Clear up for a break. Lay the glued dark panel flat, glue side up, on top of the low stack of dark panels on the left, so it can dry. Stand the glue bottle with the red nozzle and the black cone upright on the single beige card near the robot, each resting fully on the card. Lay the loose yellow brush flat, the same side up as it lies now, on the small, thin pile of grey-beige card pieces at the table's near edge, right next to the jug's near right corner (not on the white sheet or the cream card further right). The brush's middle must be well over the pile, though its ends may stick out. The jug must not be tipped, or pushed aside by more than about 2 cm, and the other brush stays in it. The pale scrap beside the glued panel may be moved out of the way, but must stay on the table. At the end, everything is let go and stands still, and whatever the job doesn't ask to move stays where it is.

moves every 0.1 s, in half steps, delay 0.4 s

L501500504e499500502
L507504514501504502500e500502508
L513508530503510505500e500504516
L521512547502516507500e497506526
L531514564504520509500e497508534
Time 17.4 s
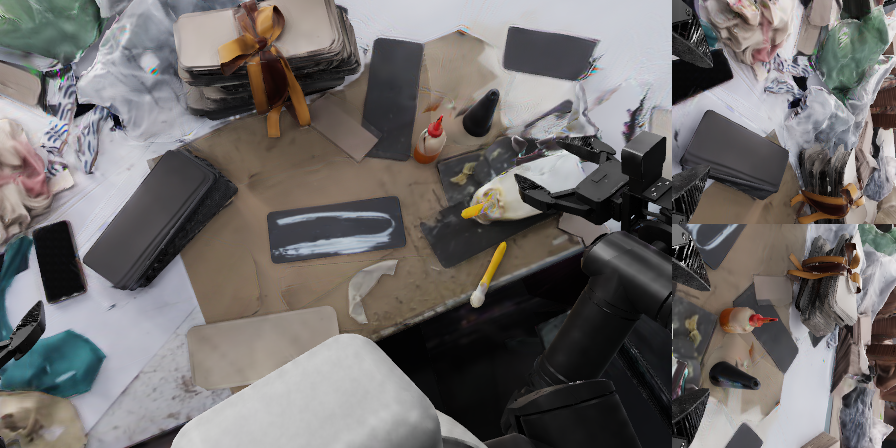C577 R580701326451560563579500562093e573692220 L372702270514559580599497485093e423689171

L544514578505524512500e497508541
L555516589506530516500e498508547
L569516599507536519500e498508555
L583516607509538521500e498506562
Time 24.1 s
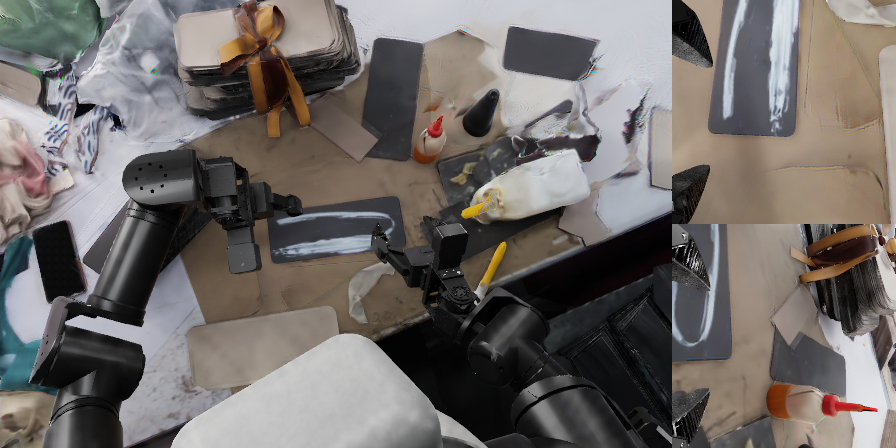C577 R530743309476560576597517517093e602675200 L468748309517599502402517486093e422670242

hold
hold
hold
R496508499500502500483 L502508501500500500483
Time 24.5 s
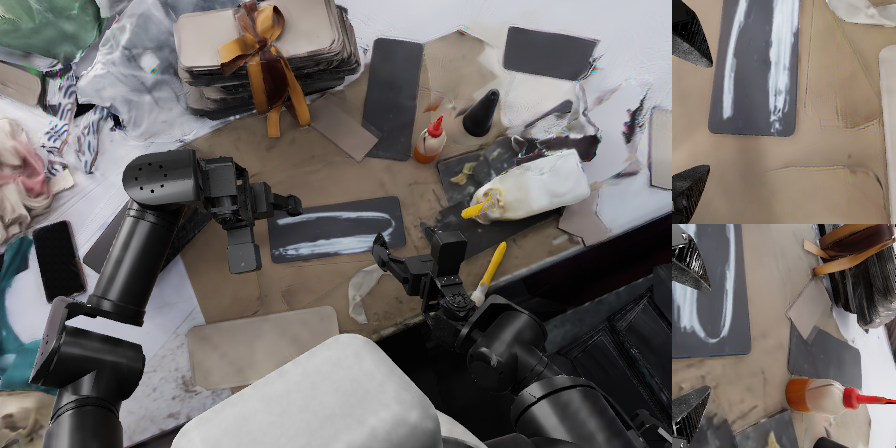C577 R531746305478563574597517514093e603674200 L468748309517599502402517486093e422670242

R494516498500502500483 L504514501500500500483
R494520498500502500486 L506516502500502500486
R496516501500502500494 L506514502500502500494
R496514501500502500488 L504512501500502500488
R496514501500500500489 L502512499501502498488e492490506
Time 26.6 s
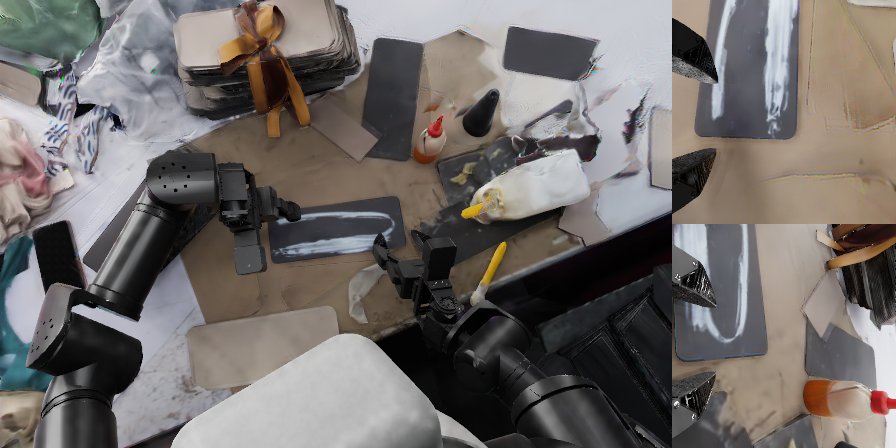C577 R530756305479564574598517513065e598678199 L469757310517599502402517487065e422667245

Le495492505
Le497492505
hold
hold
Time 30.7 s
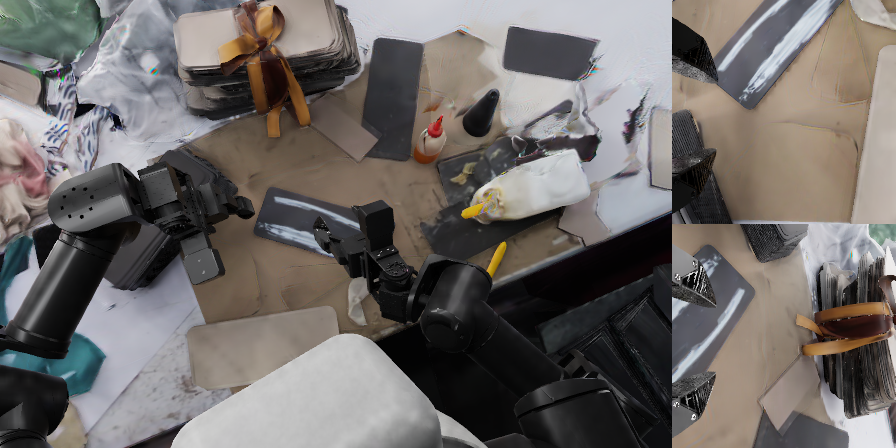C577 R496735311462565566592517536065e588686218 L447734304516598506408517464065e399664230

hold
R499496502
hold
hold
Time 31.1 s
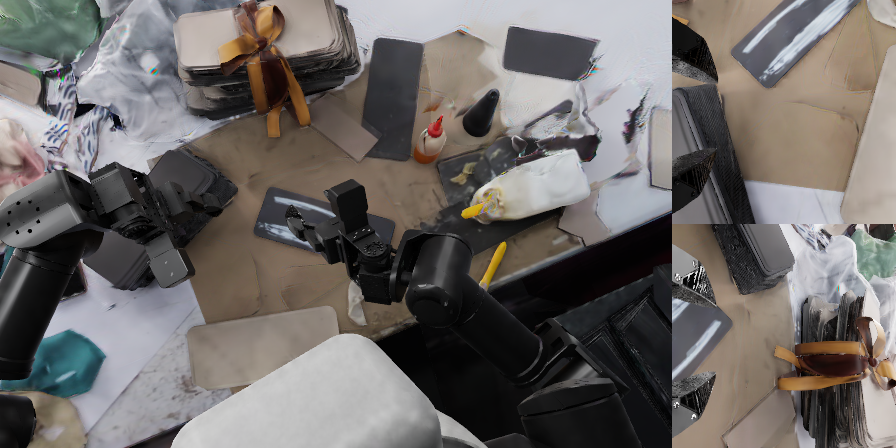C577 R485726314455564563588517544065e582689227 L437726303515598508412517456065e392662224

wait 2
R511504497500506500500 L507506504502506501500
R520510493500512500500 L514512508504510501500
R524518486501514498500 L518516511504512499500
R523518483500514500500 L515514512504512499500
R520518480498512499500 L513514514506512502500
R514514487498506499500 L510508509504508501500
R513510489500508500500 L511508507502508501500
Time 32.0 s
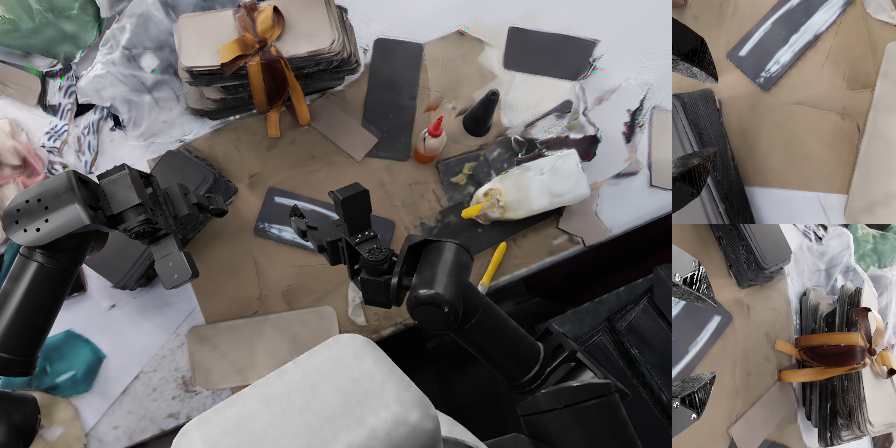C577 R488727314459563566590517539065e583689224 L440728303516598509410518460065e394662225

R520514489500512500500 L511510511504510501500
R520518480498512499500 L515514512506512500500
R522518481498512499500 L515514512504512499500
R523518483500512500500 L515514512504512501500
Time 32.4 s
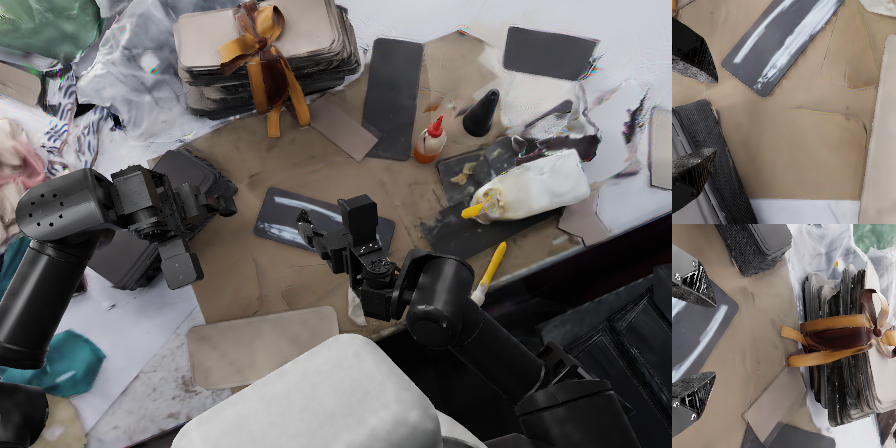C577 R492729312464563569593517532065e583689218 L442731305516598511407519468065e396662228

R514514487500508500500 L510508509504508501500
R514516485498508499500 L511508507502508501500
R520516487498512499500 L511512511504510501500
R523520483498512499500 L515514512506512500500
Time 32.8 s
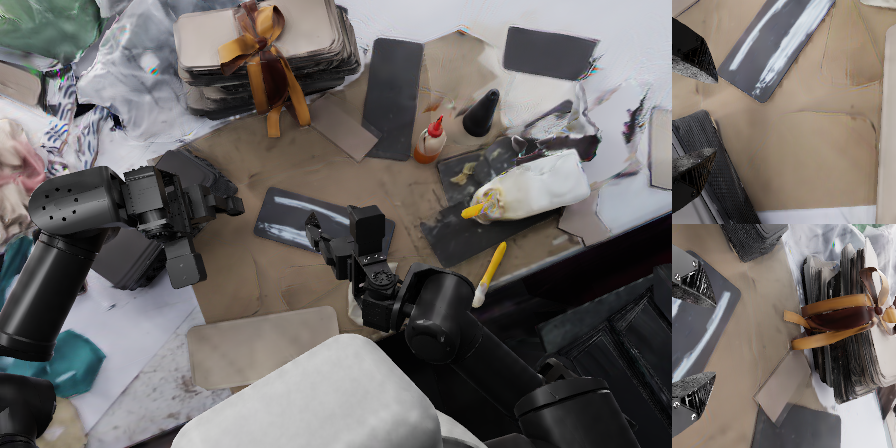C577 R496732310471563572596518523065e583688213 L445733307517598513405519476065e398663230

R521520483498512499500 L516514510504512499500
R523522483499514498500 L514512510504512501500
R514516487499508498500 L510506509504508501500
R512516485498508499500e506496493 L510508509502508501500
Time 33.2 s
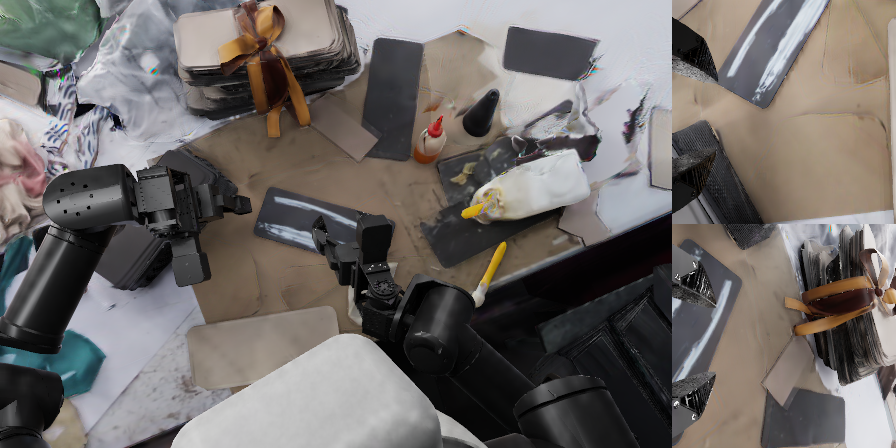C577 R500734309476563574597518516065e583688208 L448736309517597515403520484065e400663233

R520514487500512500500e506494491 L511512511504512501500
R522522481498510499500 L515514512504512501500
R524522481498512499500 L516514510504512501500
R525520484499512498500 L516512510504512499500
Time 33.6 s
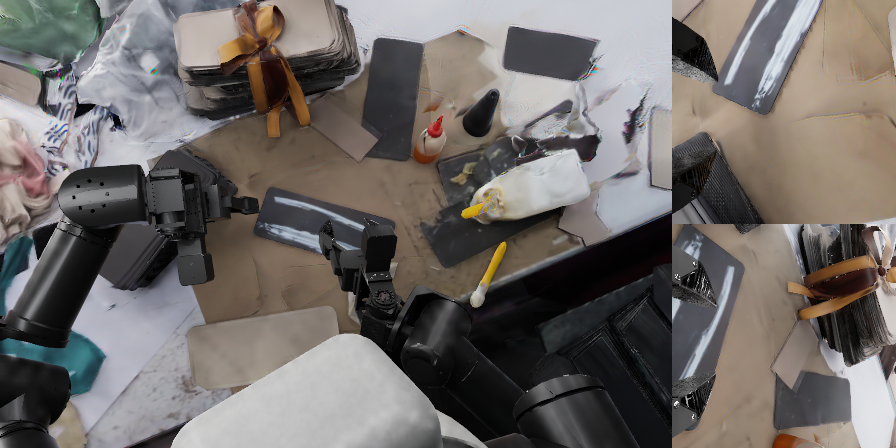C577 R504736307483563576598518508065e583687204 L451738311518597516402520492065e402663235

R514514487499508498500 L509508506504508499500
R514514487498508499500 L506508508504508501500
R518516486498510499500e503496495 L512510509504510501500
R523520485498512499500e505496495 L516512508504512501500
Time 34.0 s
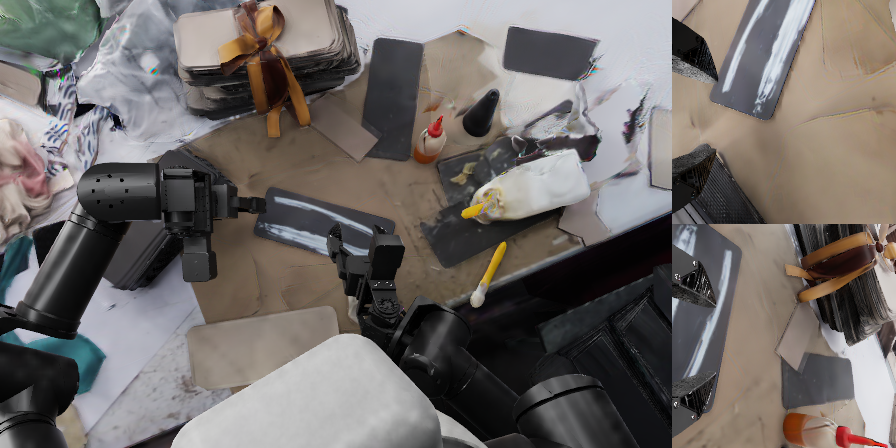C577 R509739305489563577598518499065e583686201 L455741313520596518402520501065e404662237

R516518486498510499500 L513512507504510501500
R516516486498508499500 L511510507502508501500
R514512487500508500500 L508508508502508501500
R511512489501506498500 L506506508502506501500
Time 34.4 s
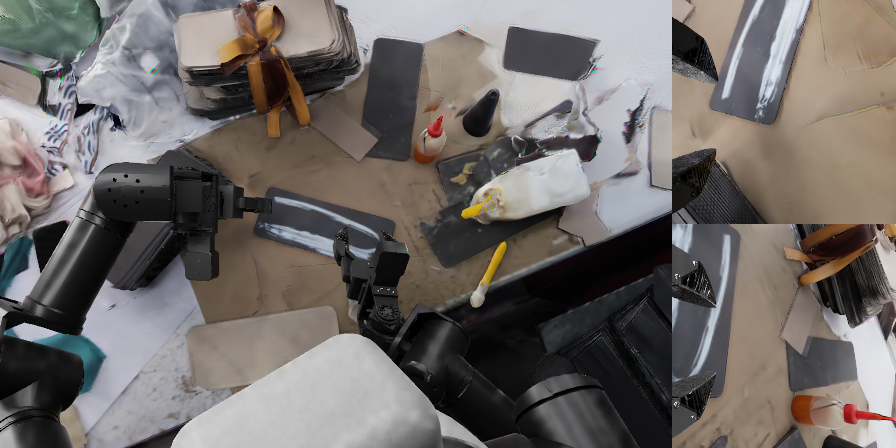C577 R513741303495563578598518492065e583686199 L457743315521596519402519508065e406662239

R509512490499506498500e507500506 L505506505502506501500
R511510490498506499500e510500509 L505506503502506501500
R508508494500504500500 L505506503502506501500
R508510492 L505506505
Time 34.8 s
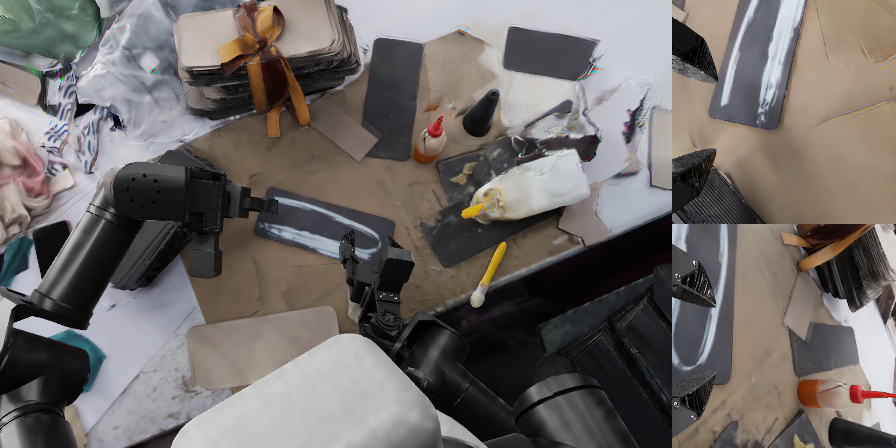C577 R516743301500563578597518485065e582685197 L460745316522596520403519515065e408662241

R509510490498504499500 L503504505502504501500
R506508491498504499500 L503504505502504501500
R508508494501504498500 L503504505502504501500
R510508494501504498500e506500510 L505502505502504501500
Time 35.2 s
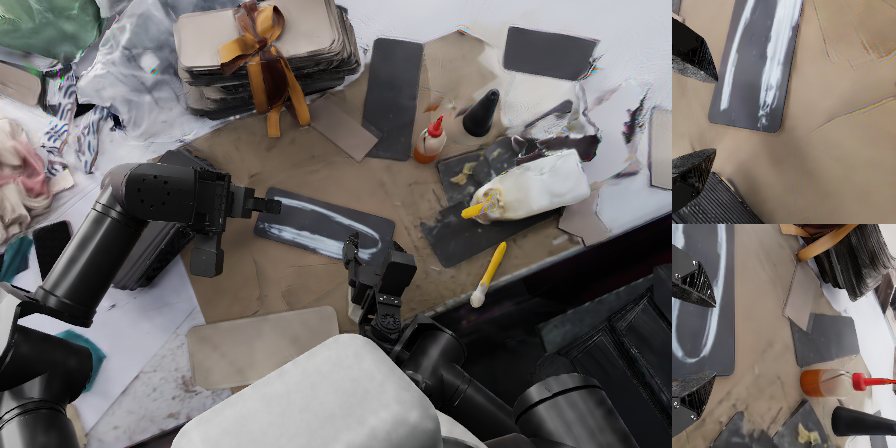C577 R518745300503563578597518481065e583685198 L461746317523595521404519519065e409661242

R508508492498504499500e509500513 L503504505
R503506495500504500500 L503504505502504501500
R503506495 L503504505
R504508493498504499500 L503502505502504501500
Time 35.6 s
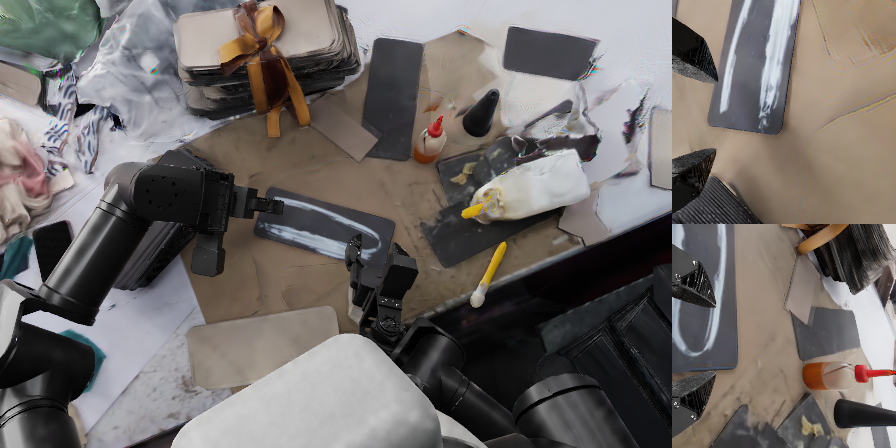C577 R520746299506563577596518478065e582685197 L462747318523595521404518522065e409661242

R506508493 L504502507
R508506494500504500500e505500505 L502504507502504501500
R510508494e506500508 L503504505
R503506495
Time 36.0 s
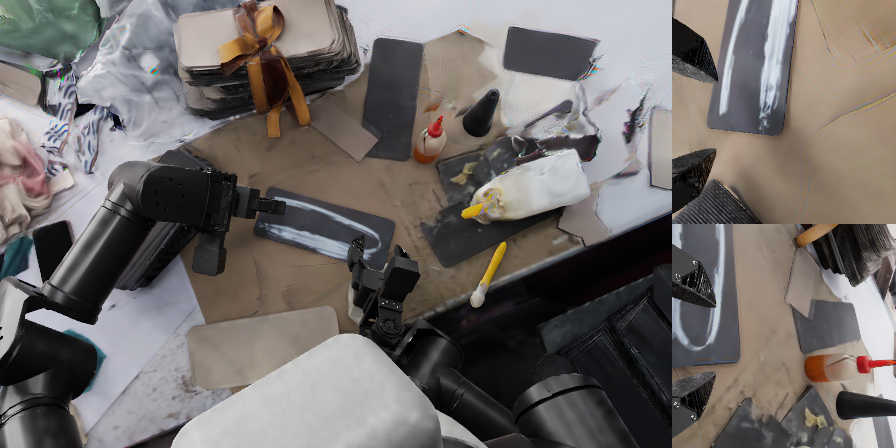C577 R521747299508563577595518475065e583685198 L463748318523595522405518525065e410661243

R499504496
R499502498
hold
hold
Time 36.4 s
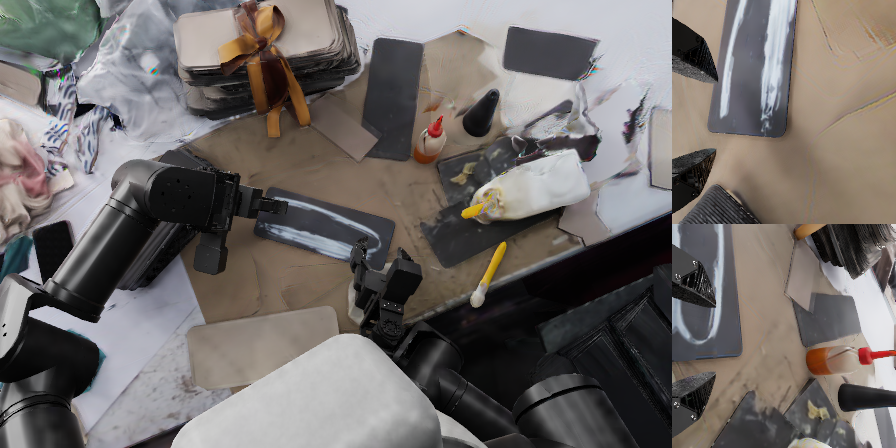C577 R523748298510563577595518473065e584685198 L464749319524595522405517527065e411661244

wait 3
R498510499 L502506501
R498516499 L504514501
R496516501500502500500 L506516500
R495514503 L505516497
R495512503 L505516495
R497510503e500504516 L503514495498502499500
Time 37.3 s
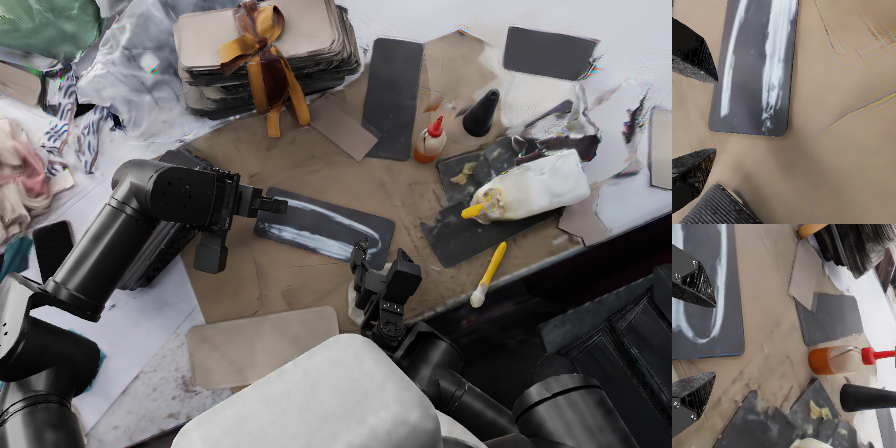C577 R523749297510563577595518473065e584685198 L464750320524595522405517527065e411661244

R497510503e501504519 L503512495
R497510503 L502510499
R498510501 L502510501
R498508501 L502510499
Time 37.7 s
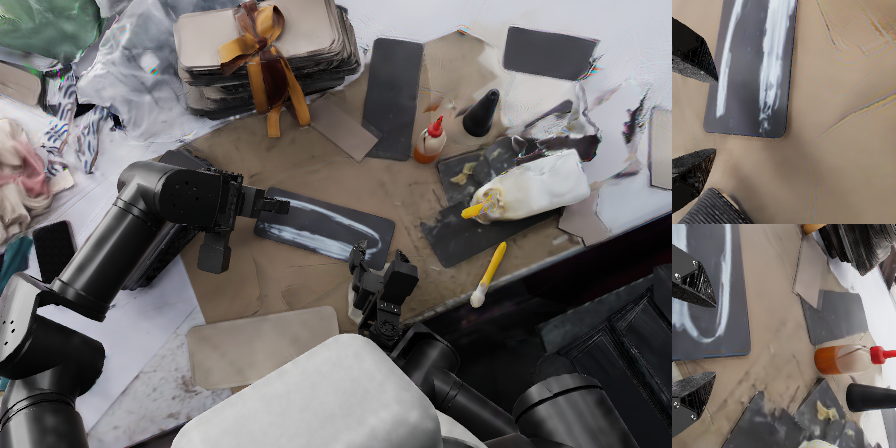C577 R522752298511564577594518472065e582686198 L465752320524595522405517527065e412661244

R498508501 L501510498
R498508501 L501510496
R498506501e503502513 L501510496
R498504501e504502516 L501508496
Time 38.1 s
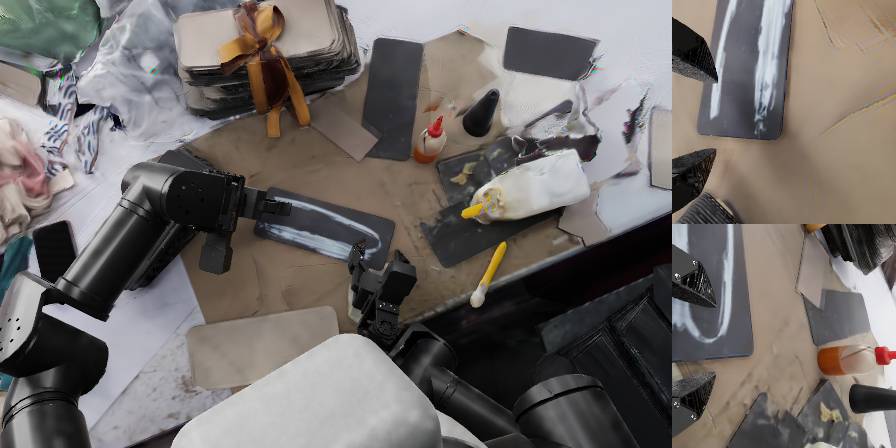C577 R522754298511563577595517473065e582687201 L465754320524595522406518528065e413662245

R499506502 L501510496
R500508500 L501512496
R500508500 L501512496
R498510499 L501510496
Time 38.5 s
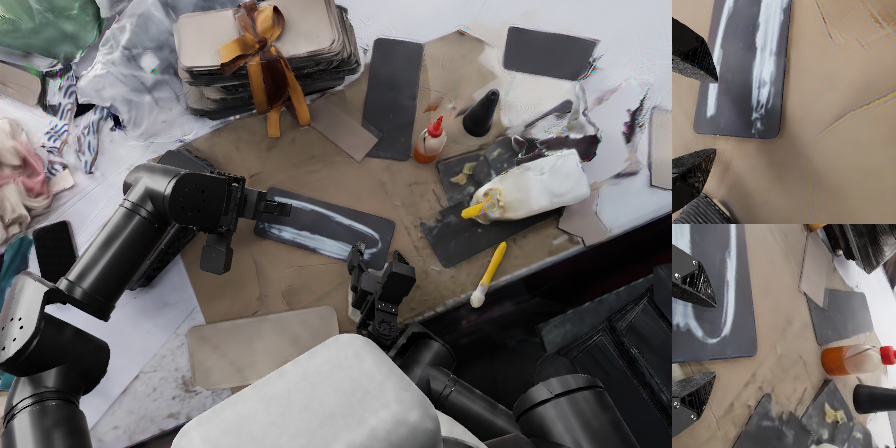C577 R521756298510563577594518472065e582687201 L465756320524595522406517528065e414662245

R498510499 L501508496
R499510496 L501506496
R500510494 L501504496
R500510494 L501504496
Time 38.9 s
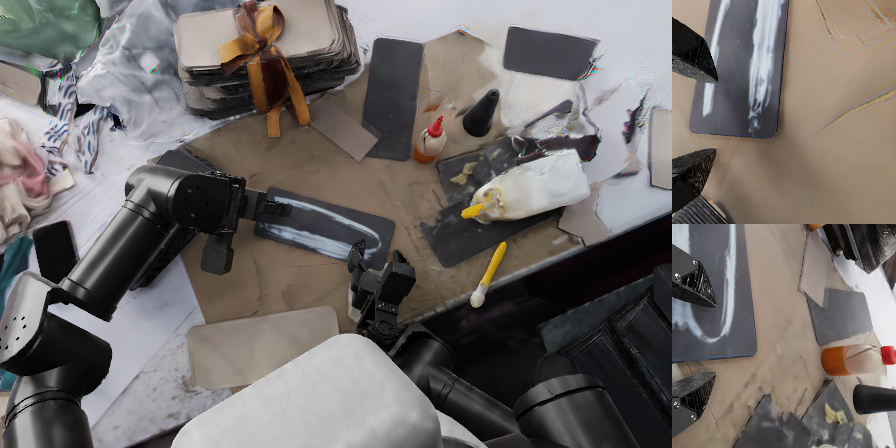C577 R522757298511563577594518472065e582687202 L465757320524595522406517528065e414662245

R500510494 L501504496
R500510494 L501504496
R500510494 L501504496
R500510494 L501504496
R500510494 L501504496
R492508498 L510504494
R485506500 L517502492
R482506499 L521502489
R482506499 L522502487
R484506500 L520502489
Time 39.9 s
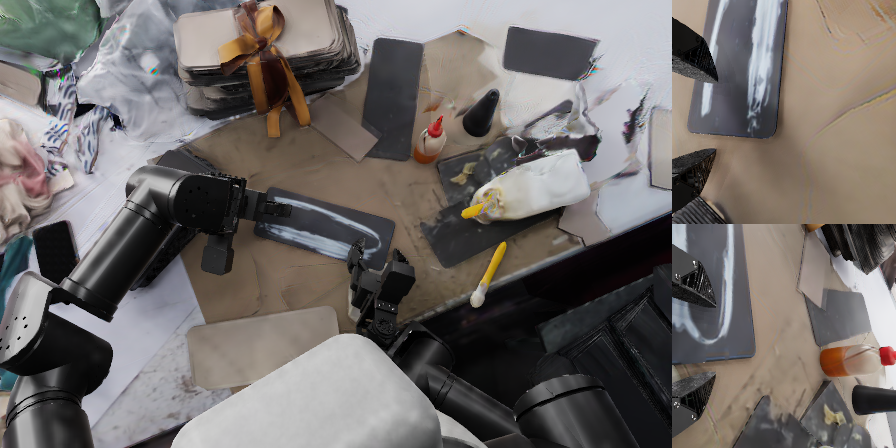C577 R521757299511562578594518472065e581687203 L465758320524595522405517528065e415662245

R485504500e497506520 L520502489
R484504500e499506520 L520500489
R480504499 L524500488
R482500497 L524496486
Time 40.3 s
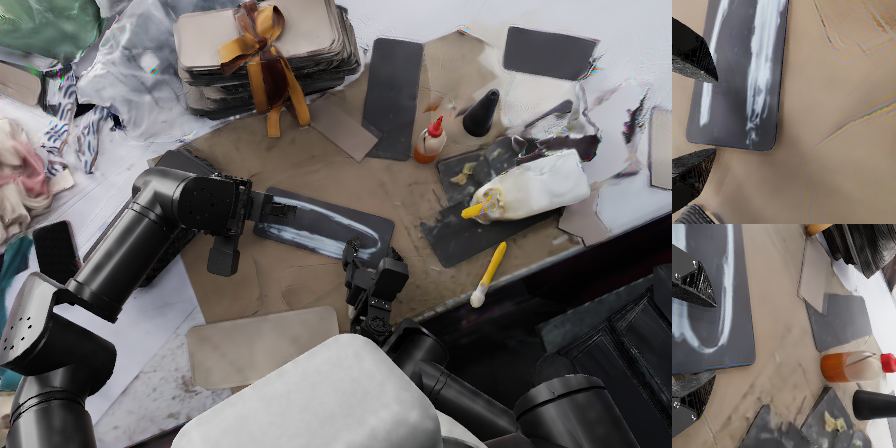C577 R519757300511563577594518472065e579688204 L468758319523595522405517527065e415663244

R485498496 L524494486
R485482496 L526480488497504495500
R485466496 L526464488499504496500
R474448505501494502500e518496517 L515448491500498494500
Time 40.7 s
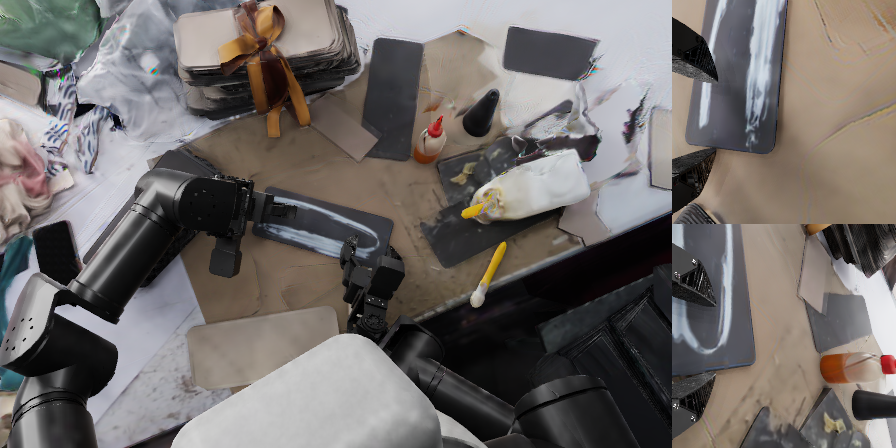C577 R518757301512563577594517471067e579689206 L468758319521595523405515527066e415664244

R464442509501488504500e519498524 L501442488500494494500
R459452514503486505500 L495458486500492494500
R465468514503490505500 L500474484500494494500
R466476512501490504500 L500482484498494493500
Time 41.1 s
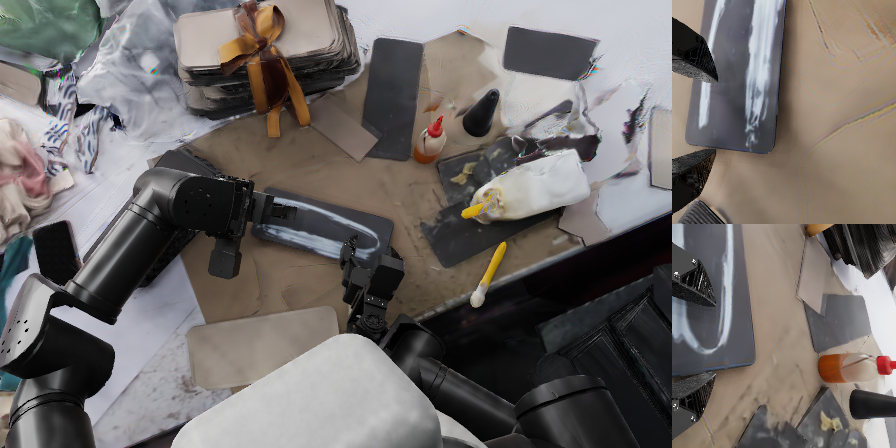C577 R518754300513564576595515471067e580689207 L467754318520595523404514526066e414664243

R466476512501488502500 L500480484498494493500
R464474511503488503500 L500480485500494494500
R464476509503488505500 L502480486500496494500
R471482507501492504500 L507484487500498494500
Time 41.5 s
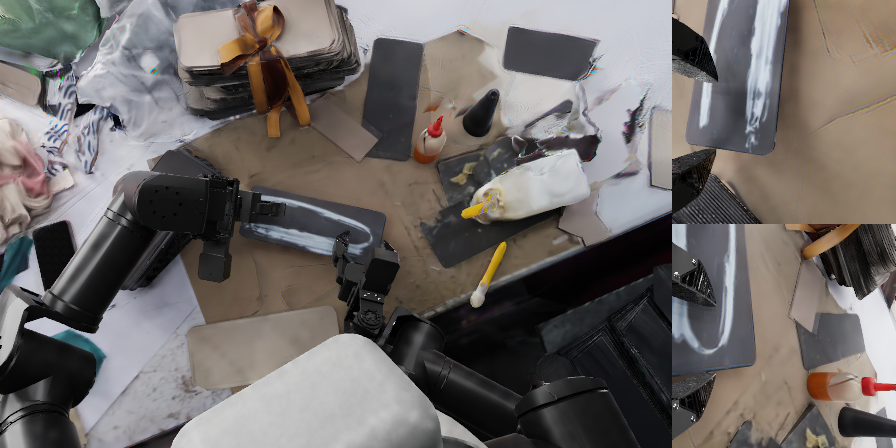C577 R513747301507564576596516478067e583688210 L462748317518595524403514519066e409663240

R471482507501492504500 L507484487500496494500
R465480507501490504500 L504482486500494494500
R463476509501488504500 L499480487500494494500
R462476511501488504500 L499480487500494494500
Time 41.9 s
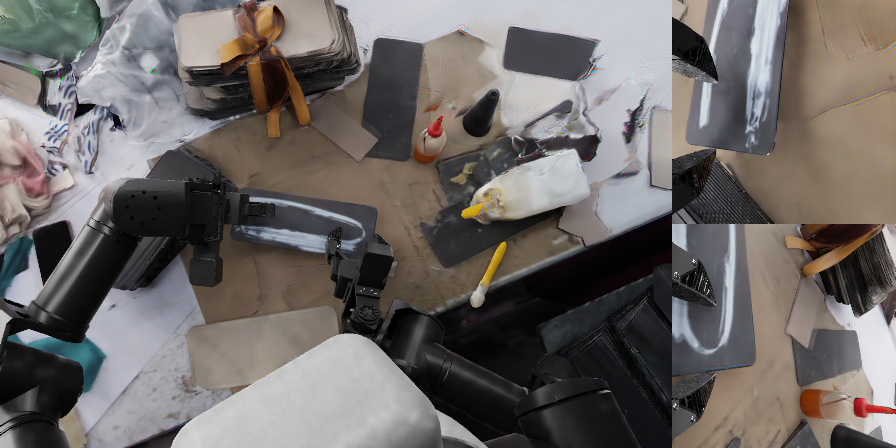C577 R510744303502564577598515484067e584688213 L457745315517595526402514513066e405664236

R463476509501488504500 L499480487500494494500
R461476508501488504500 L500480485499494496500
R470482504503492505500 L509484490
R470482504503492505500 L509484490500498494500
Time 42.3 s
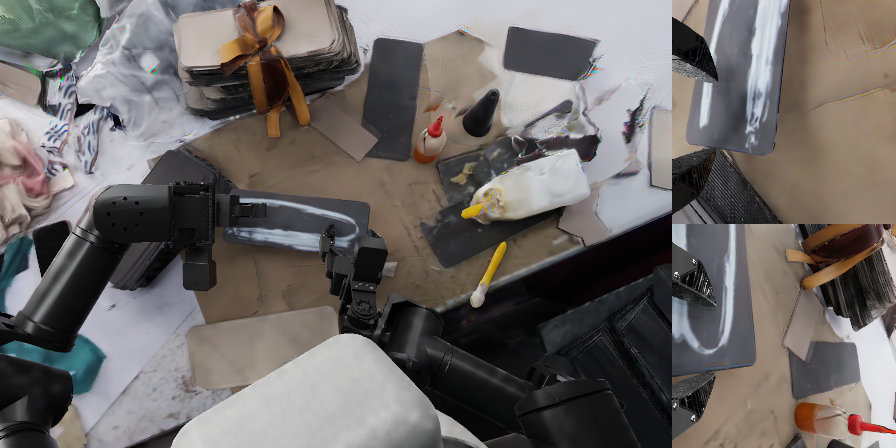C577 R506742305498564577598515489067e584689216 L453742314516595527401515507066e402664233

R465480505501488504500 L506482487500496494500
R461476508501486504500 L499480487500494494500
R461474508501488504500 L499480487500494494500
R459476508501488504500 L499480487500494494500
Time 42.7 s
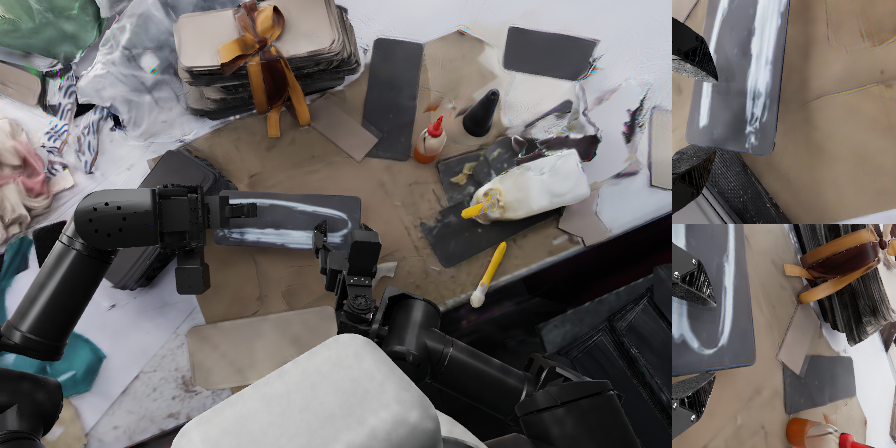C577 R502739306494564577599515494067e583689219 L449740313514595528401514502066e399664230

R461476506501488504500 L499480487502494494500
R459476506500488506500 L499480487501494496500
R459476506500486506500 L499480487499494496500
R459476506501488504500 L501480490500496494500
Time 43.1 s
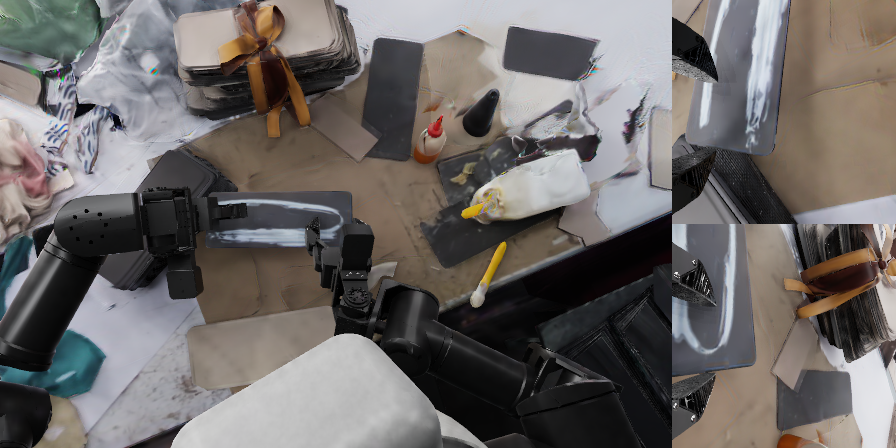C577 R498737308489564576599515501067e583689222 L444737311513595528401515496066e396663227

R462476504499488504500 L503480490500496494500
R462478502499490504500 L503482490502496494500
R466478503501490504500 L506482491502496494500
R468482502501490504500 L509484490500498494500
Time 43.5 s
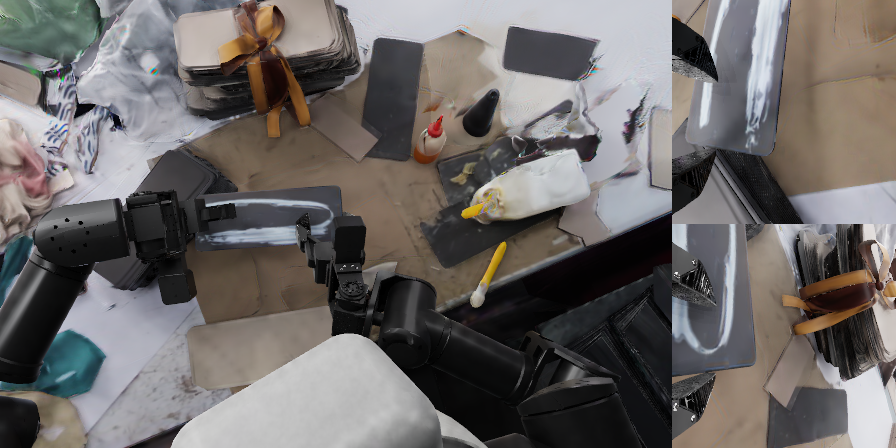C577 R493734310484564576598515508067e582689226 L439734309511595529402514489066e393663223

R473486499500492506500 L514488493
R474486497498494506500 L514488493501500496500
R472486497499494504500e487504501 L512486493501498496500
R471484499501492504500 L512486493500498494500
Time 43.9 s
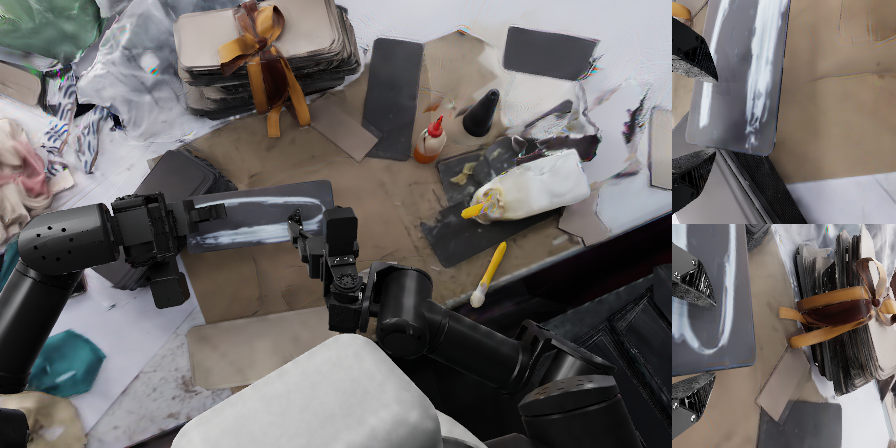C577 R489731312480564575598515513067e581689229 L435732308510595530402515484066e390662220

R473484499501492504500 L514488495500500494500
R473484499499494504500 L516488496
R474486497498494506500 L516488496502500494500
R476486498498494506500 L516488494
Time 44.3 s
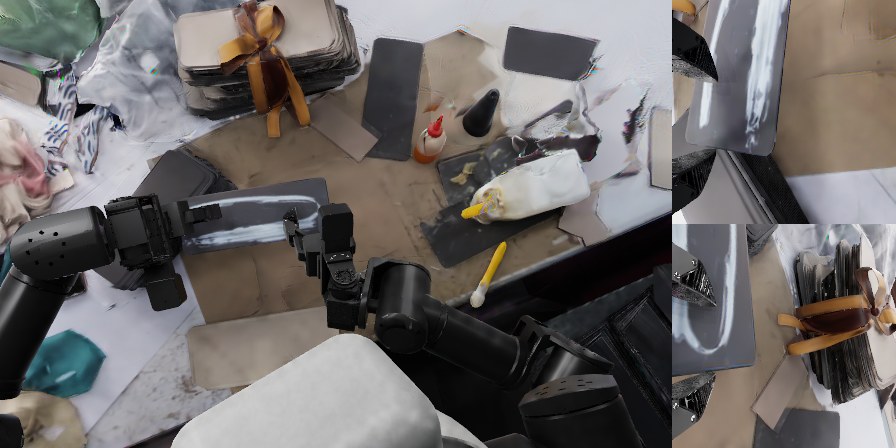C577 R487730312478564574598515516067e580689230 L433731307508595530403514481066e389661219

R476488496499494504500 L516490494499500496500
R476486498501494504500 L516490496
R474488495501494504500 L515488498502500494500
R473490493499494504500 L513488497
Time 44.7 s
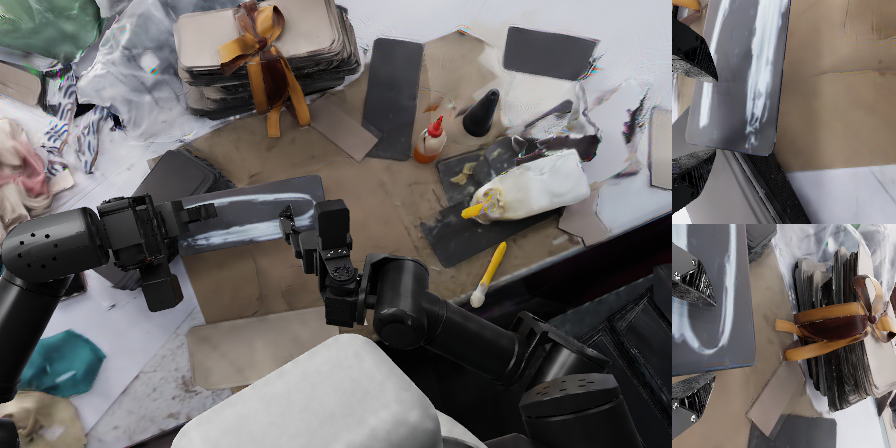C577 R485729313476564573597515518067e579689232 L432730307508595531403515479066e388661218

R475490493499492504500 L514488495502500494500
R476490496498494506500 L516490496
R476490496499494504500 L518490496499500496500
R476490496499494504500 L516488496
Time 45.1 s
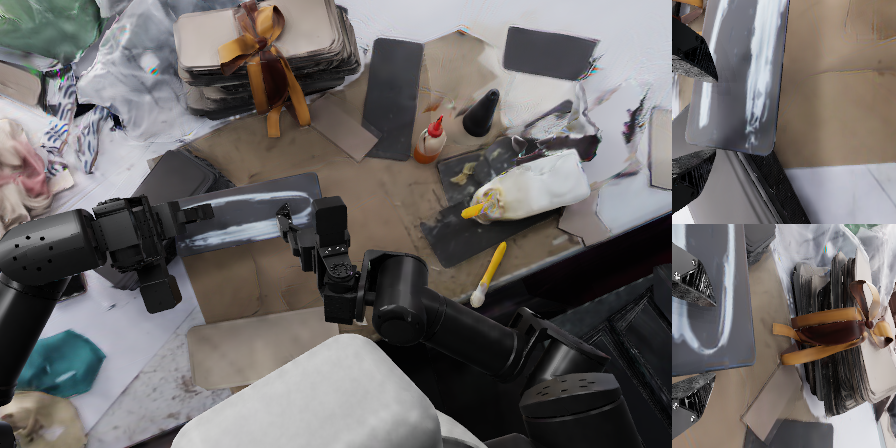C577 R483727314475563573597515520067e579689233 L430729306507595531404515477066e387660217

R477490494499494504500 L518488496
R479494492499496504500 L519490499502502494500
R482494491498496506500 L521492499502502494500
R484496492498496506500 L523494500502502494500
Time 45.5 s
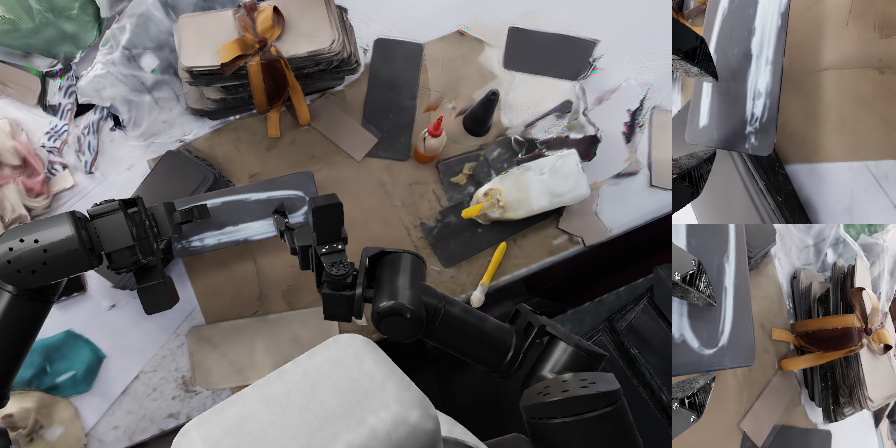C577 R482727314473563573596515522067e578689234 L429728306507595530404515475066e387660216

R484494492 L523494500502504494500
R484494492 L523494498501504496500
R484494492 L523492498501504496500
R484494492 L523494498502504494500
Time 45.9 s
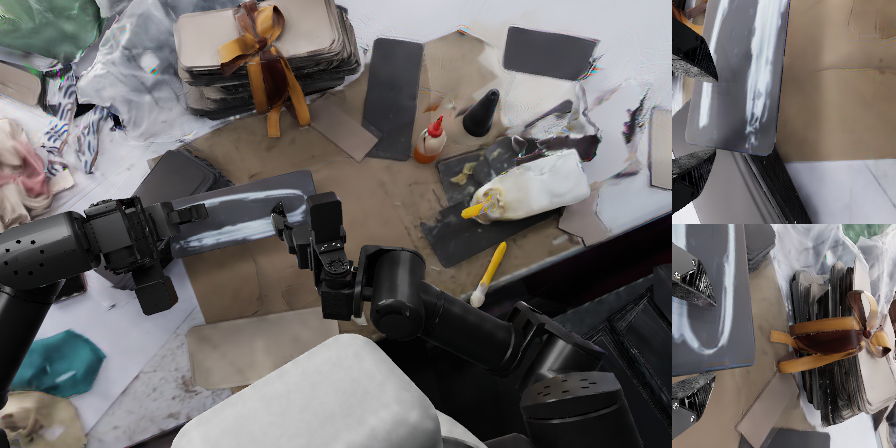C577 R481726315473563572596515523067e578689235 L428728305506595530405515474066e386660215

R484496490 L523494500502504494500
R484496490 L523494500502504494500
R484494492 L523494500501504496500
R484494492 L523494500501504496500
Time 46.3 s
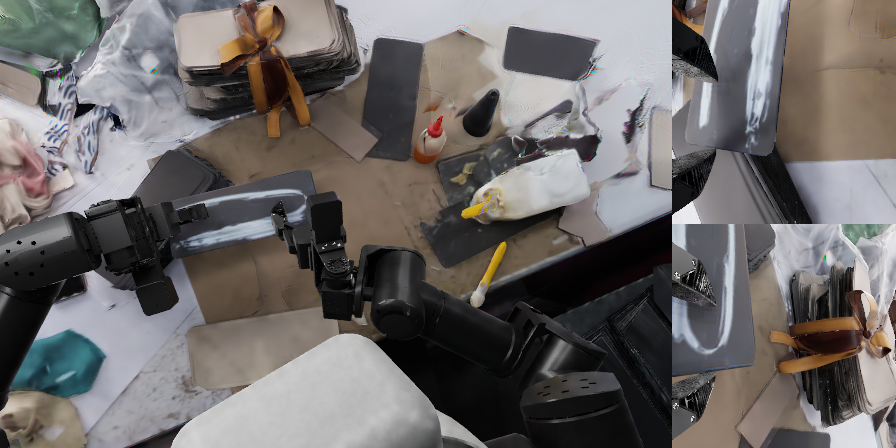C577 R481726315472563572596516523067e578689235 L428727305506595531405515474066e386660215

R472498495499492504500 L514496495502500494500
R461500498499488504500 L504500493502496494500
R455502498499486504500 L498502491501494496500
R455502498499486504500 L498502491501492496500
R453502498499486504500 L497500489501492496500
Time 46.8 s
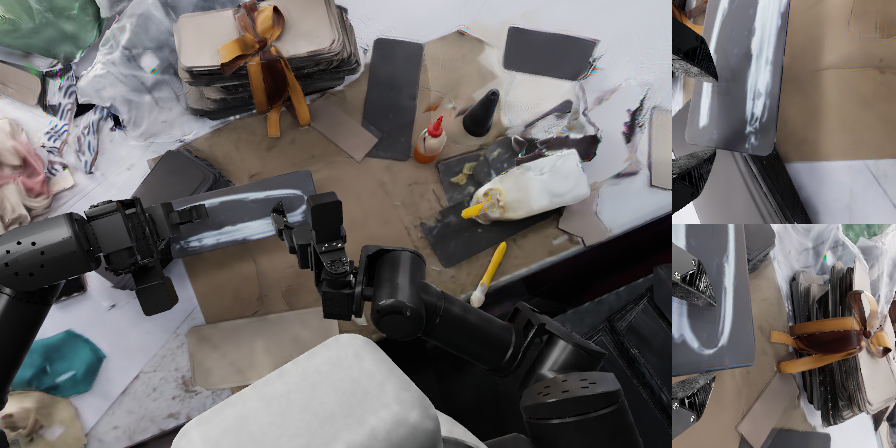C577 R481727315472563572596516524067e578689235 L428728305506595531405515473066e386660215

R453502496499486504500 L497500489501494496500
R456502495499486504500 L498500491501496496500
R457502497497488503500 L500500494502494494500
R455502496497488503500 L500500494502492494500
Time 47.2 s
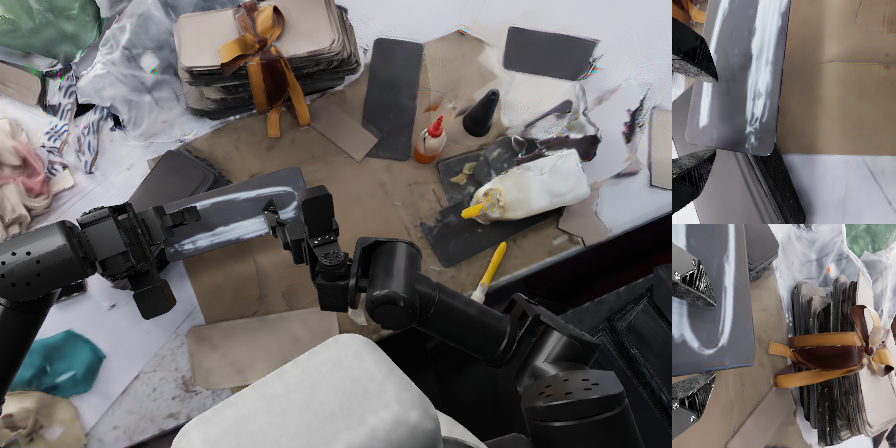C577 R476728317467563571594515530067e576689238 L424729304504595532407515467066e385660211

R453500496499486504500 L498502493501494496500
R453502496499486504500 L498502491501494496500
R453502496499486504500 L498500493502494494500
R455500496499486504500 L498500493502494494500
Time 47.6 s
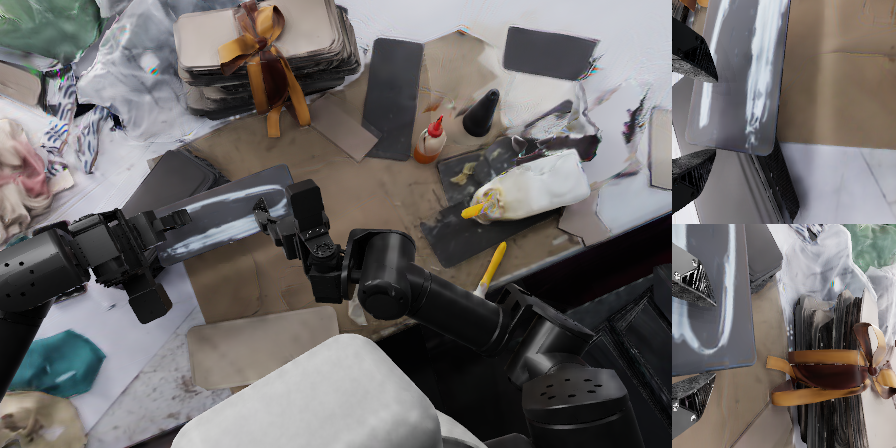C577 R471729319463563568592515536067e574689242 L419730302502595532409515461066e383659208

R456500495499486504500 L499500496501492496500
R456502495499486504500 L499500496501492496500
R456502495499486504500 L500502494501494496500
R454502494499486504500 L500500494502494494500
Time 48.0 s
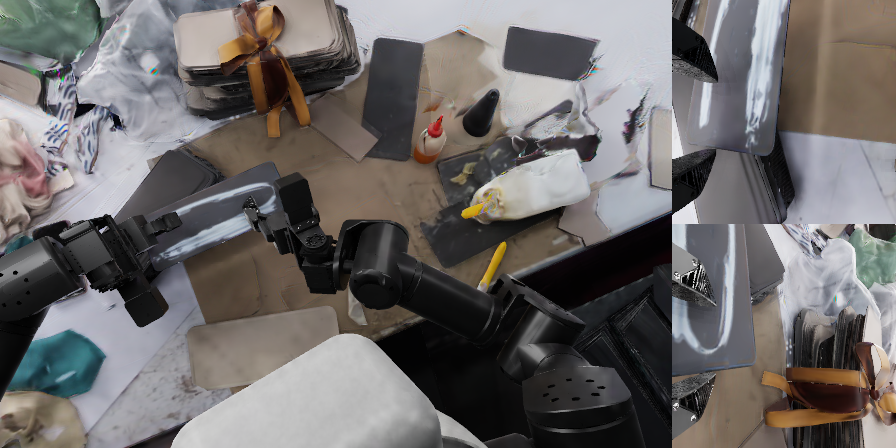C577 R465731320458563565589516543067e571688246 L415732300500595532412515455066e382659205

R454500494499488502500 L499500496503494495500
R454500494499488502500 L497500495503492497500
R455502492499486504500 L497500495501492496500
R455502492499486504500e487490526 L499500496501494496500
